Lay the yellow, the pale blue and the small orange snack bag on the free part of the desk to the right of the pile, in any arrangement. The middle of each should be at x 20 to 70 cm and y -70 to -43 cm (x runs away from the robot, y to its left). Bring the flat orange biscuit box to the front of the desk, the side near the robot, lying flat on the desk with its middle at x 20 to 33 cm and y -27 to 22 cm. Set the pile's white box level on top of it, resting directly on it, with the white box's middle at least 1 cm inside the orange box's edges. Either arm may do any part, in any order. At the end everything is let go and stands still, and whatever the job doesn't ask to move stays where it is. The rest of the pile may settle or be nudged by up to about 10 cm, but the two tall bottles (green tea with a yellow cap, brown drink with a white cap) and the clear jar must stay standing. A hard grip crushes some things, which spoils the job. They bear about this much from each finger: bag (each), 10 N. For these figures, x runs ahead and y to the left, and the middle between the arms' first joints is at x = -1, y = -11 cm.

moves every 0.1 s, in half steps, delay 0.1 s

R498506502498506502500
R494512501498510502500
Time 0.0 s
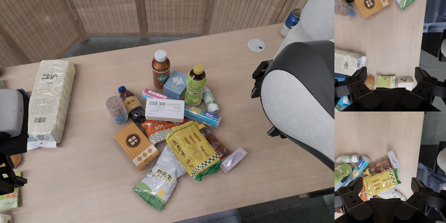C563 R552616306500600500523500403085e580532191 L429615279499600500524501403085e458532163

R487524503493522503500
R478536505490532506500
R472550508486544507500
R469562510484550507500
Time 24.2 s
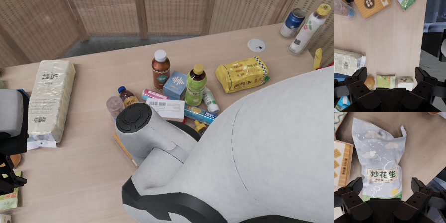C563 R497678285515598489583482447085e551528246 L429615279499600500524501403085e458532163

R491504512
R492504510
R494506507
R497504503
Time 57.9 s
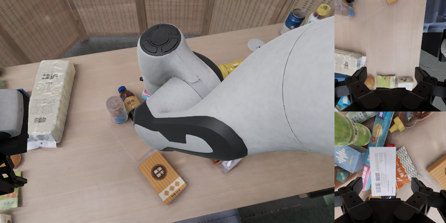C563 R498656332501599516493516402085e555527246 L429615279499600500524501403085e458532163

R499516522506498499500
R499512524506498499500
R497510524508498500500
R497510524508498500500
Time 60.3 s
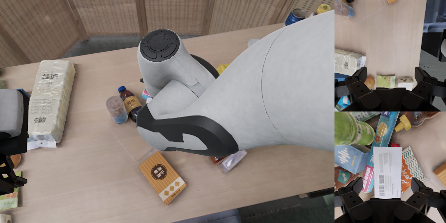C563 R498660335502598519494519402085e552529250 L429615279499600500524501403085e458532163

R493558515505498503500
R492552517505498503500
R492542517505500503500
R492532517
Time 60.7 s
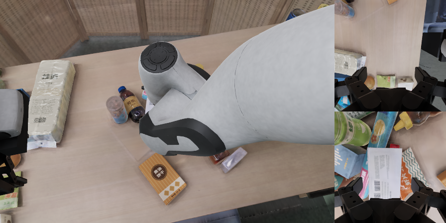C563 R498668335503598519495520402085e547531253 L429615279499600500524501403085e458532163

R492524519
R490520518
R490520518
R492520519
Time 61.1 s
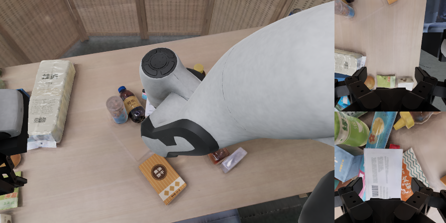C563 R498672336503598520495520402085e545533255 L429615279499600500524501403085e458532163

R492520517
R492514517
R493508515
R491504514
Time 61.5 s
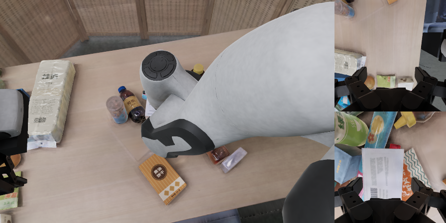C563 R498674336503598520495520402085e544534257 L429615279499600500524501403085e458532163

R491502514
R491502512
R493502511
R498502508
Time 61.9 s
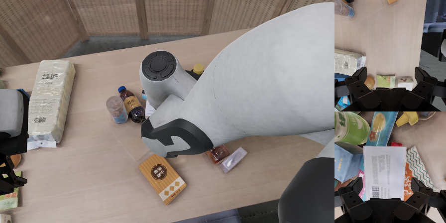C563 R498674337502598521495521402085e543534257 L429615279499600500524501403085e458532163

R501502504
hold
hold
hold
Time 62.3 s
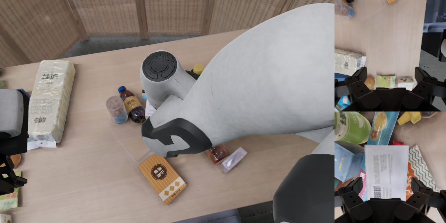C563 R497675338502598522494522403085e543535258 L429615279499600500524501403085e458532163

hold
hold
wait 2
R498498498500498500460
R498498498500498500460
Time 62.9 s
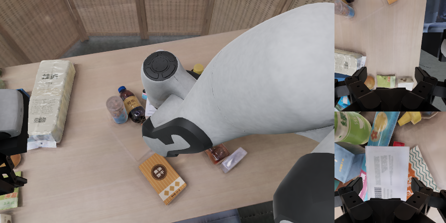C563 R498675338502598522494522403085e543535258 L429615279499600500524501403085e458532163

R498498498500498500460
R498498498500498500468
R498498498500498500478
R498500498500500500483
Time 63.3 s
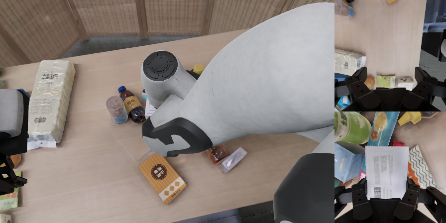C563 R497674338501598522494522403056e543535258 L429615279499600500524501403085e458532163

R498500498498500500485
R498500498498500500485
R500500498500500500485
hold
